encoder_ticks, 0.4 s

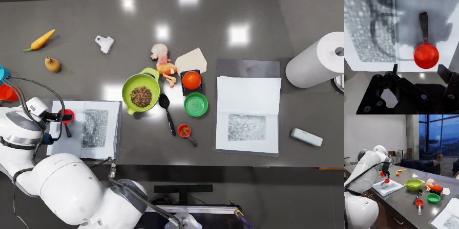R joints 27 51 31 -65 -36 115 66, 564 549 101, 17 -3 -98, 8 100 -2, 88. Camera 448 -16 867, 13 6 -99, -4 -100 -6
2360,2627,2403,1305,1636,3351,2796,88

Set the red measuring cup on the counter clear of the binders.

2403,2695,2394,1400,1609,3354,2754,88
